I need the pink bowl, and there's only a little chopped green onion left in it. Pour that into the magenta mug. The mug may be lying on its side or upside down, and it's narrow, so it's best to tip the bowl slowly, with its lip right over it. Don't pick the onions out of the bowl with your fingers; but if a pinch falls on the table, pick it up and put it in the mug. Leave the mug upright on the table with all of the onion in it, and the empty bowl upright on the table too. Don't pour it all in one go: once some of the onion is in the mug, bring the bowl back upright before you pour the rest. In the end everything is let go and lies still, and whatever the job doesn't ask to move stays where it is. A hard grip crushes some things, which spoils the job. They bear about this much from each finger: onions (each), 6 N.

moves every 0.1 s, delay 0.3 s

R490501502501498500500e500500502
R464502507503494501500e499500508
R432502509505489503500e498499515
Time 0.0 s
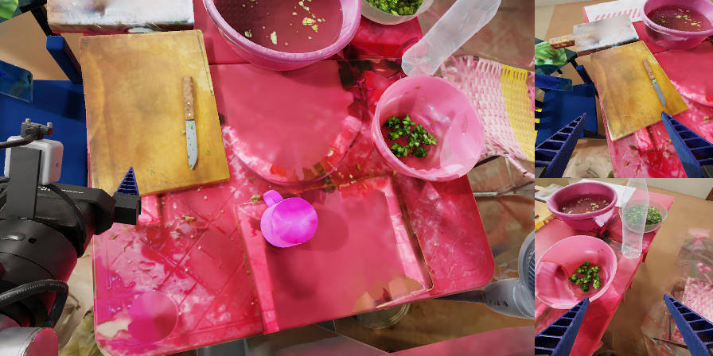C572 R662626323448557564577498564103e676547227 L460630286507558581600501491103e462602167

R410502503505485504500e497498519
R404503492504485503500e496495520
R409502482503486501500e495492518
R423503473501487499500e495491515
R443502472499490499500e496491511
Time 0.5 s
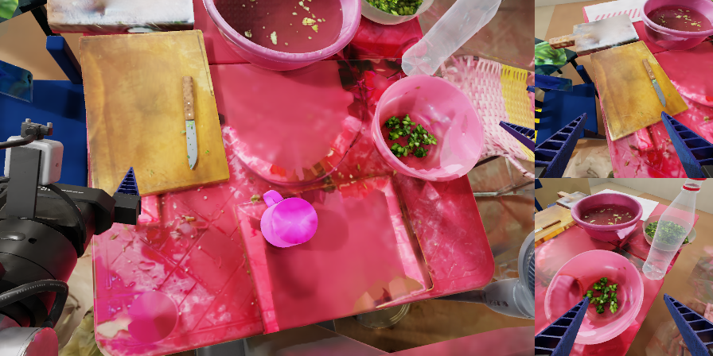C572 R634627326437550559566495575103e675546233 L460630286507558581600501491103e462602167

R467501480499494499500e497494506
R487500492e499497503
R497500498
hold
hold
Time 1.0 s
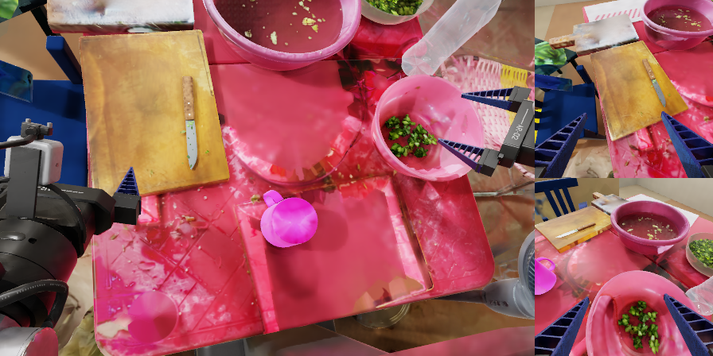C572 R605628317428551548552493585103e673543239 L460630286507558581600501491103e462602167

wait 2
R500500501e500501500
R498502502501501501500e501505499
R495503503502502501500e502509498
R491506502502503501500e503513498
R486508500502503501500e503517498
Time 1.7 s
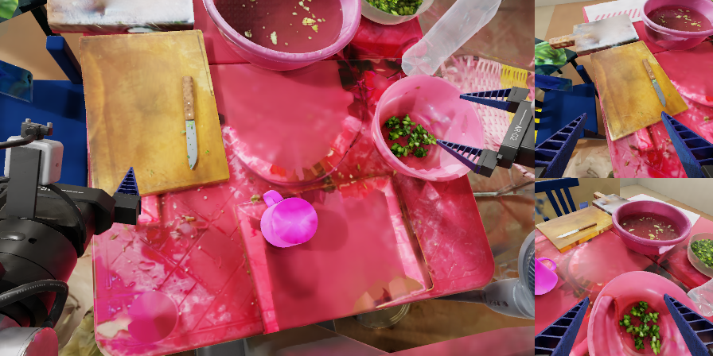C572 R604628316428551548551493585103e673542239 L460630286507558581600501491103e462602167

R480512495501502500500e502520500
R473515490500499500500e501523503
R466518484498497500500e499525507
R460520477497494499500e497525511
R453520468496490498500e494524515
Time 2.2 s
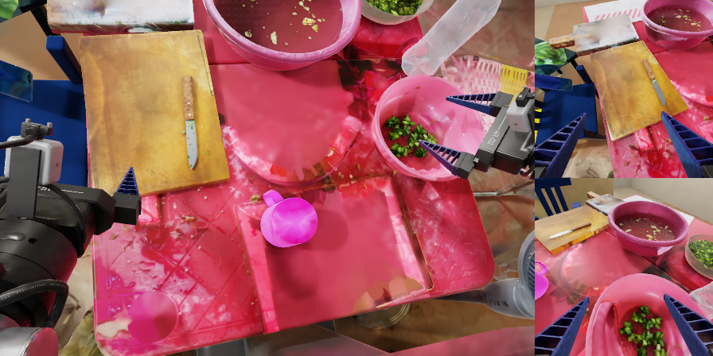C572 R598633317431549553555489583103e674551239 L460630286507558581600501491103e462602167

R450520460495486497500e492524517
R450517453495483498500e491524517
R449517443494480497500e489523519
R454512441494480497500e488519520
R465507448495481498500e488513518
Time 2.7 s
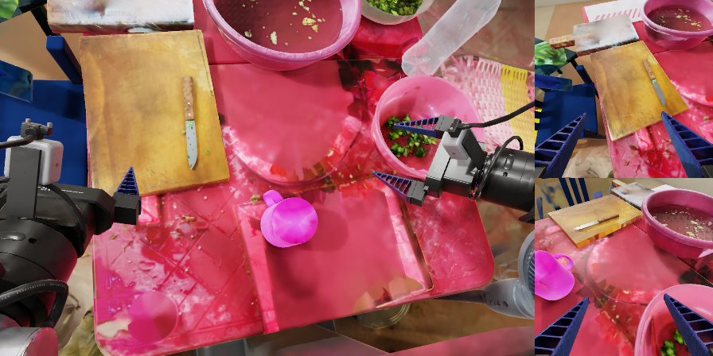C572 R577644303426555539541492591103e672562245 L460630286507558581600501491103e462602167

R474504456496484498500e490509516
R483503467498488498500e492506512
R490501479499492499500e495503507
R496500492499497500500e498501503
R498499499
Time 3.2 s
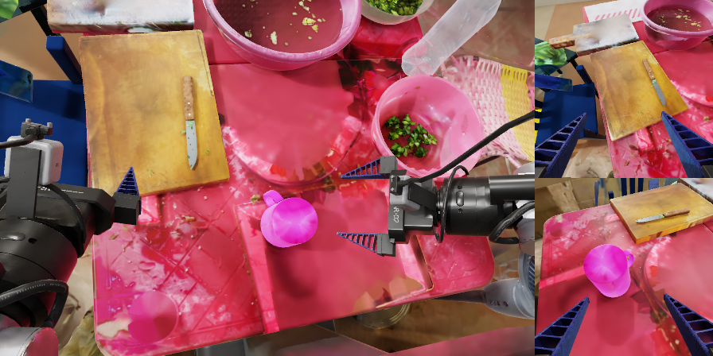C572 R558650277422561508510499600103e667570254 L460630286507558581600501491103e462602167

hold
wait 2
R495504499
R491509497
R494508497
R494507499500501500500
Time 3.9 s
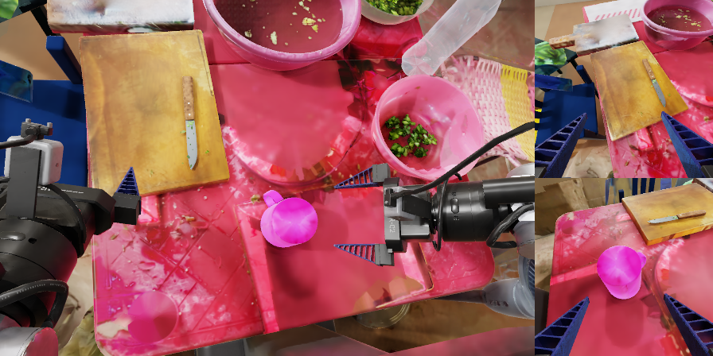C572 R556650273421562504505500600103e666572255 L460630286507558581600501491103e462602167

R492509499
R490511498500501500500
R490511499
R491511498500501500500
R493509499
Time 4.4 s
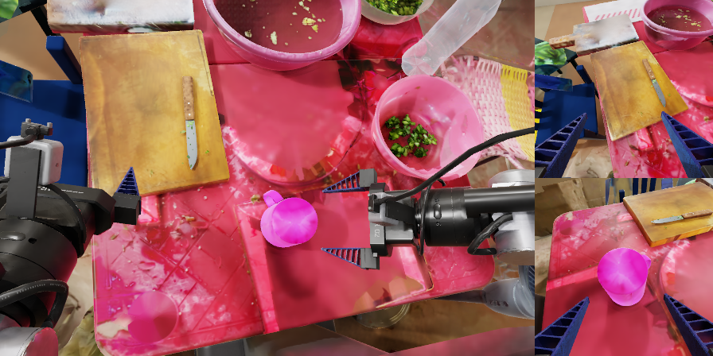C572 R551654272421561504505500600103e664579255 L460630286507558581600501491103e462602167

R493508500
R491509501
R489510501
R490510501
R493507501
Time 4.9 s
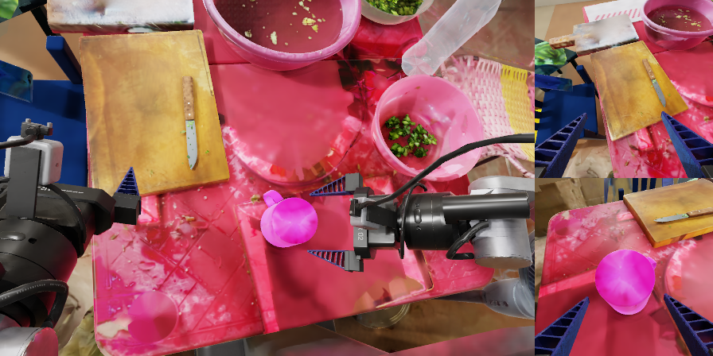C572 R546659271421561505506500600103e660587254 L460630286507558581600501491103e462602167

R494507500
R493507500
R493507500
R494507501
R495506501
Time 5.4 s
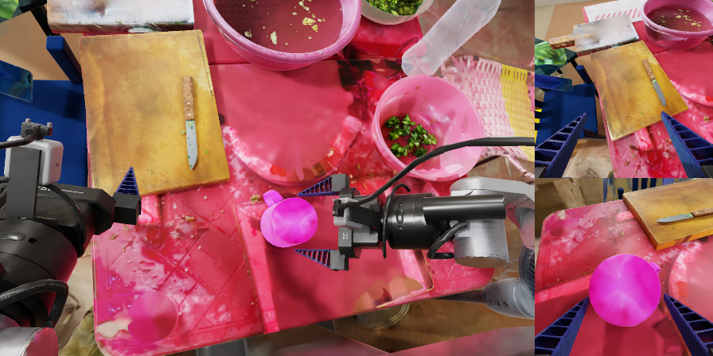C572 R542662272421561505506500600103e657592254 L460630286507558581600501491103e462602167

R495506501
R495505501
R497503501
hold
hold
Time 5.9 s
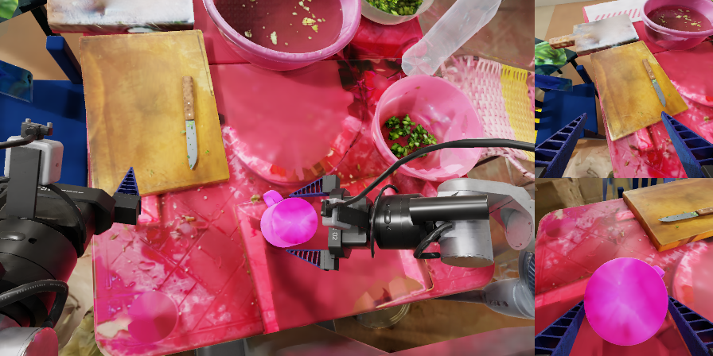C572 R538665272421561505507500600103e653596254 L460630286507558581600501491103e462602167

R501501500501501500460
R501501500501501500460
R500500499499500500470
R499500500500500500474
R500501501501500500474
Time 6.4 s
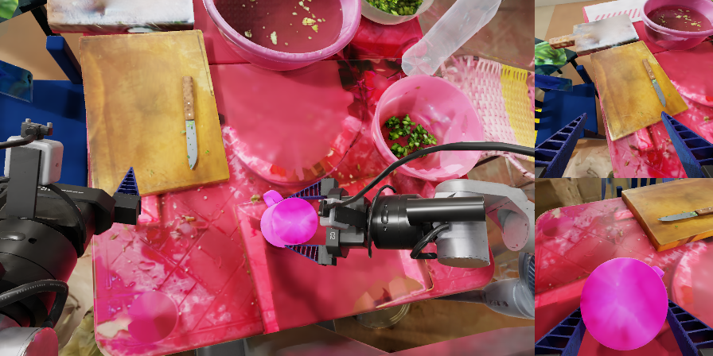C572 R538666272421561506507499600088e653597254 L460630286507558581600501491103e462602167

R500500500500500500474
R500494500
R500489500
R500485501
R500485501
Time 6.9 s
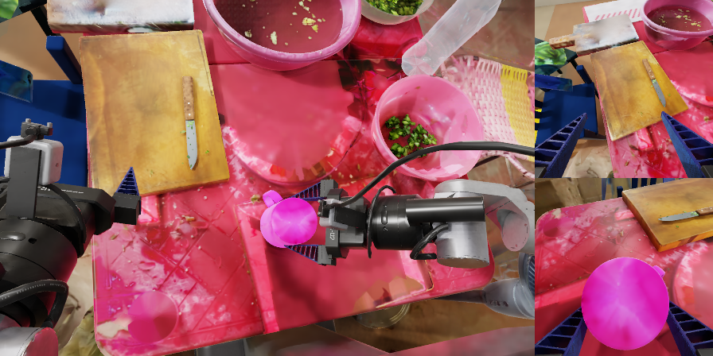C572 R538665272421561506507500600087e653597254 L460630286507558581600501491103e462602167

R499491501
R499496501
hold
hold
R500497502498502499490 L501500500
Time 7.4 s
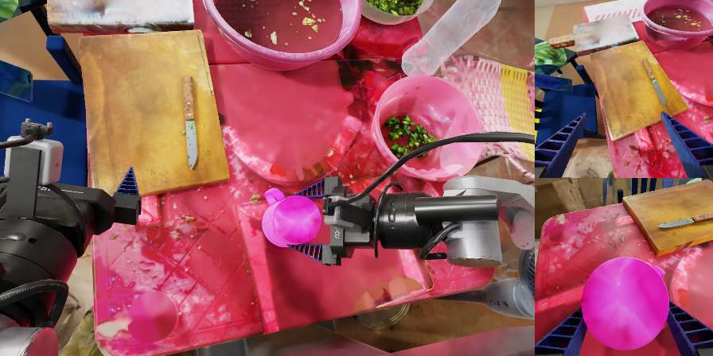C572 R538660272421561506507500600087e654595255 L460630286507558581600501491103e462602167

R500495503496504498490 L501501500
R500491504492508497490 L503502499500501500500
R500488505489511496490 L505503499500502500500
R499486506489512495490 L507504499500503500500
R499485506488512495490 L509504499500504500500
R498486506488512496490 L510506498499504500495
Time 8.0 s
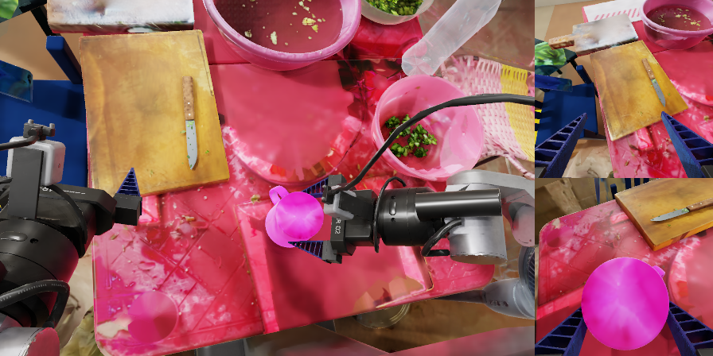C572 R539659273425566507517509598087e653595255 L461630286508558581599501490103e462602167

R499488508489512495490 L510507498499504500495
R499490506489511495490 L512507498500505500494
R499492505489511495490 L513507497500505500500
R499496504493507497490 L508505498499503500500
R499498504494507497490 L508505498499504500500
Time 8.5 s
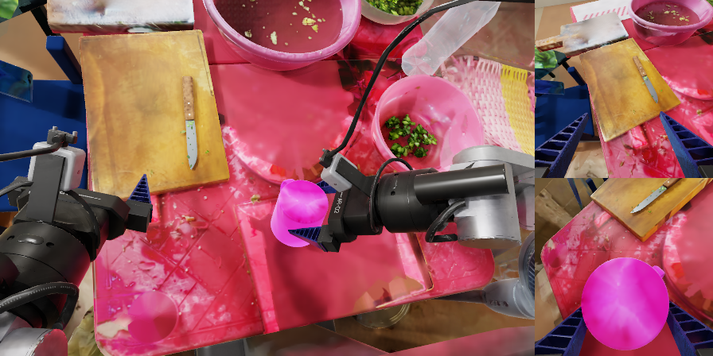C572 R540653276433574507541529587087e649597260 L466632285514558580598501482099e462602166

R501501503490511495490 L511507498500505500500
R499499503493507497490 L508505499500503500500
R499501504493507497490 L508505498499503499494
R500503503490511496490 L511506498499505500494
R500501503493507497490 L508505499500504500500
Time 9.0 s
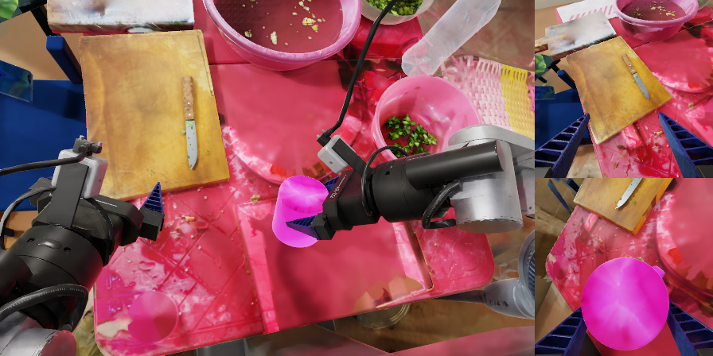C572 R540652277440580505556539573087e644597263 L471635284519559579597502475096e462601165

R500501503493507497490 L508505499500504500500
R500502503490511495490 L510507498500505500500
R499502503493507497490 L508505498500503500500
R499502503493507497490 L508506498499503500494
R500503502489511495490 L511506498499505500494
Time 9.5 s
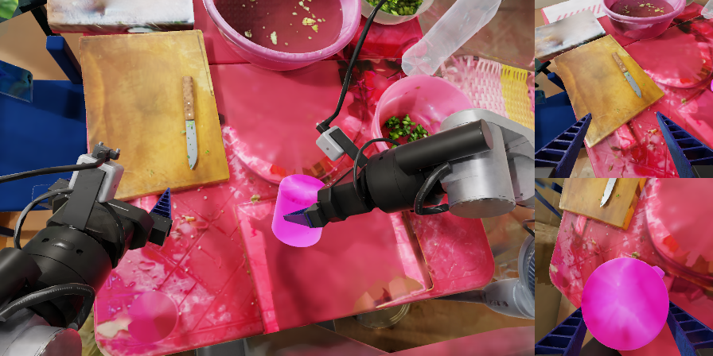C572 R540653278446584500570545555087e640598266 L476637283526559577594501467091e461600165

R499501502493507497490 L508505499500503500500
R499502502493507497490 L508505499500503500500
R500504500489510495490 L511506498500505500500
R500502502493507497490 L508504499500503500500
R500502502493508497490 L508505499499503500494
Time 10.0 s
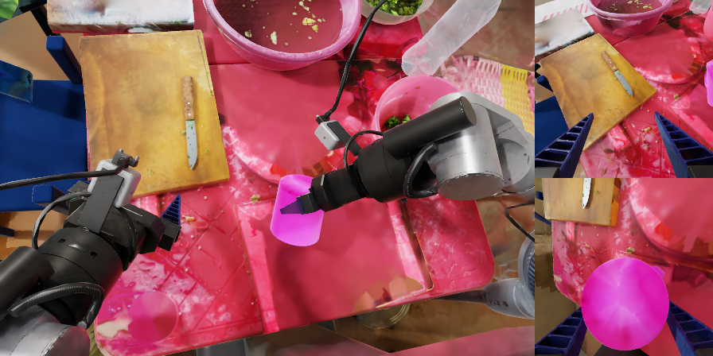C572 R540654278451587495580548537087e635599268 L481640282531560574592501461085e461600165

R500503501490511495490 L511506499500505500494
R499502502493507496490 L508505499500504500500
R499502501493507497490 L507505499499503500500
R500503500489511495490 L511506498500505500500
R500503501493507496490 L508505498500504500500
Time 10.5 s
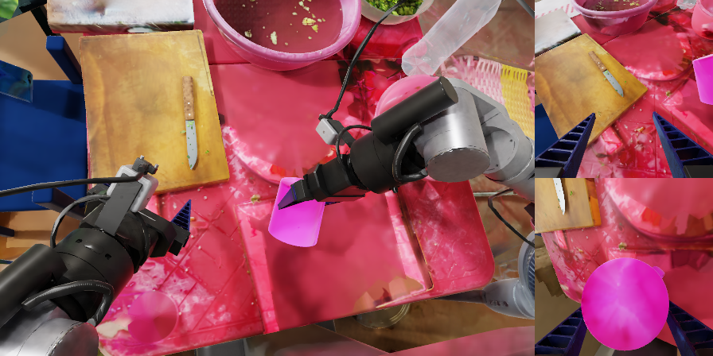C572 R541655278455589488588546515087e631600270 L485643281536560572589501454080e460600166

R499502502493507497490 L507505498499503500494
R500503501489511496490 L511506498500505500494
R500503502493508497490 L508505499500504500500
R500503501493507496490 L508505499499503500500
R499503500489510495490 L511505499500505501500
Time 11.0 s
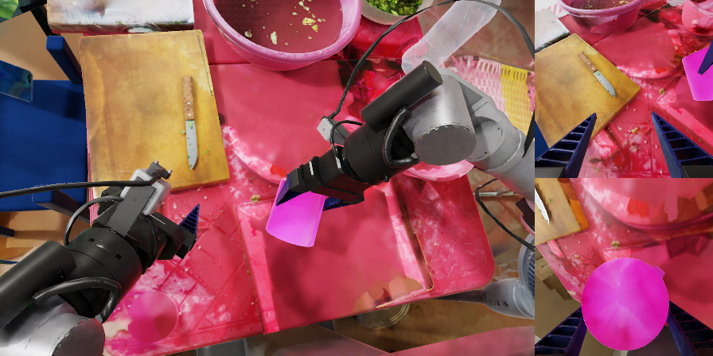C572 R541657278459589480591541494087e628600271 L490645280541560569586501448076e459600167

R499502502493507497490 L508505498500504501500
R500502502493508497490 L507505498499503500493
R500503500489511495490 L511506498499505500493
R500503501493507496490 L508505499500504500500
R499502501493507497490 L508505499500504500500
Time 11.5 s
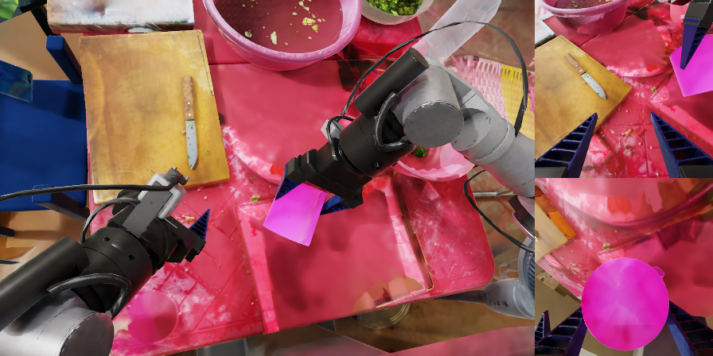C572 R541658279461588473591532474087e625600272 L495647279545560566582501443073e459601169

R499502500489511496490 L511506498500505500500
R500503501492508496490 L508504499500503500500
R500503501493507496490 L508505499499503500494
R499502500490510495490 L511507498499505500494
R500502500493507497490 L508505498500504500500
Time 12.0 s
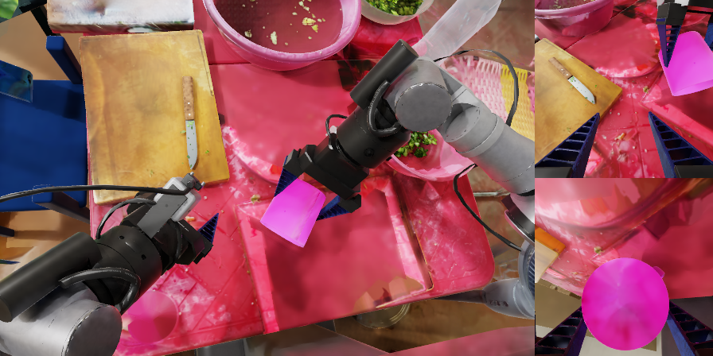C572 R541660278462585464587520455087e623601272 L499650278550561562577501436068e458602171

R500502501492507497490 L508505498500504500500
R499503500489511495490 L511507498499505501500
R500503501493508497490 L508505499499503500500
R500502500492507497490 L508505498500503500494
R500503500489510496490 L510506498500505500494
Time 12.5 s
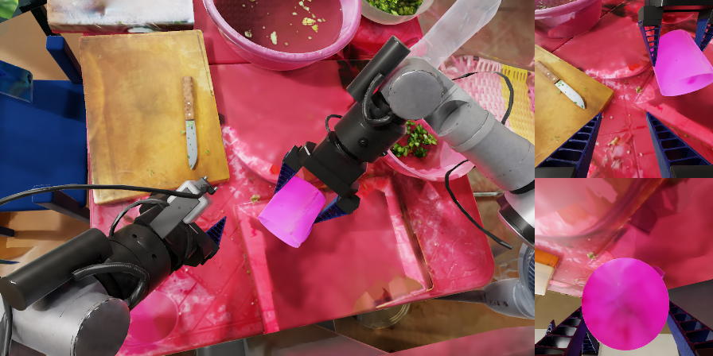C572 R541661278462582458581508442087e620601273 L504652277554561558573501432063e457603172

R500503501493508497490 L508504499500504500500
R500503501494507497490 L507504499500503500500
R499503499492508496490 L508506498499504501500
R499503500491508496490 L509506498499504501500
R500502500495504498490 L505503499
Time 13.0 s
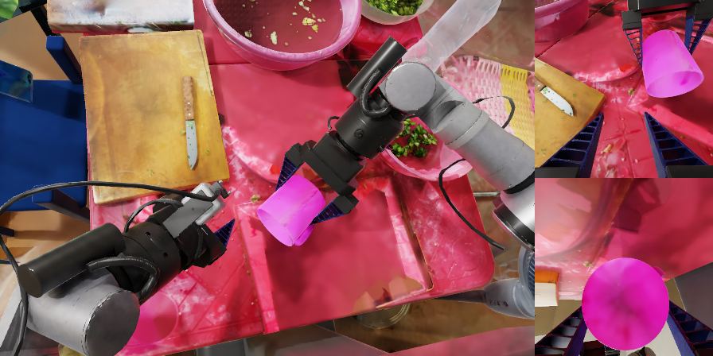C572 R541662279459577451570492429087e618602272 L509655276558561554568500426057e457604175

R500504501 L503503499500501500494e493496503
R499506500e500497502 L503503499500502500494e492496504
R499507500499501500490e499497502 L504503499
R502508502 L503502500
R502507502 L503502499500501500500
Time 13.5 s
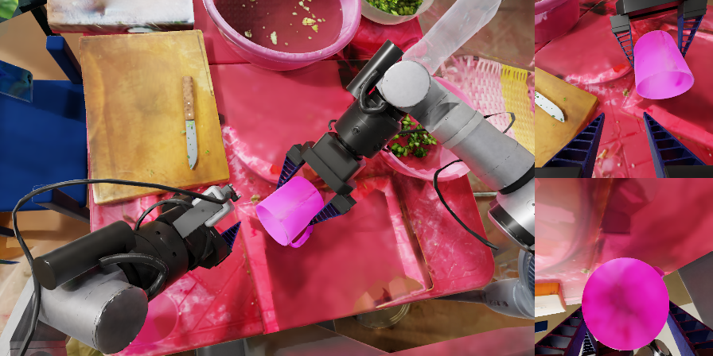C572 R540664278458574447563482424087e617602272 L512656276560562551564500423053e456604177

R500505500 L503502499
R499505500 L503502500500502500500e494497505
R499506500 L503502500e493496506
R500505500 L502502500
R500504500 L503502499499501500500
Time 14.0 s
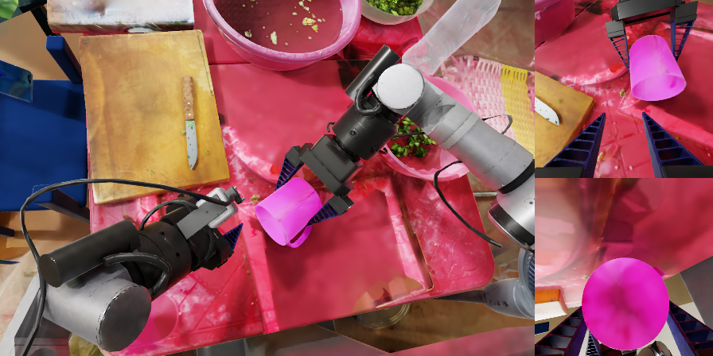C572 R541667279457573447562482424087e616602273 L513657275561562549562500422052e455604178

R500504500 L503502500
R500503500 L503503499500502500500
R500503500 L504503499
R499504500 L504502500500502500500
R499504500 L504502500e493497506
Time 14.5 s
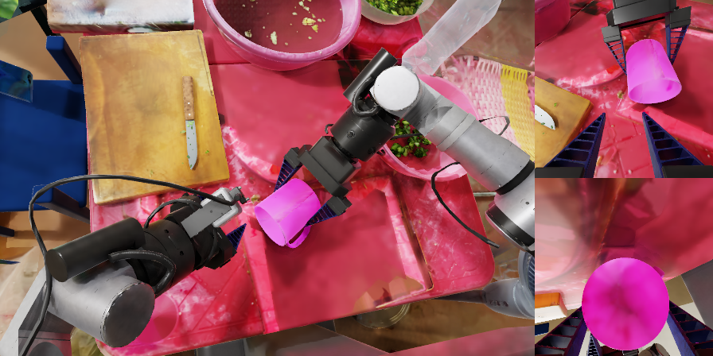C572 R541669279457573447562482424087e616602273 L515658275563562548561500420052e453603180

R500503500 L504503499500502500500e493496506
R500502500 L503503499
hold
hold
R500501500500500499517
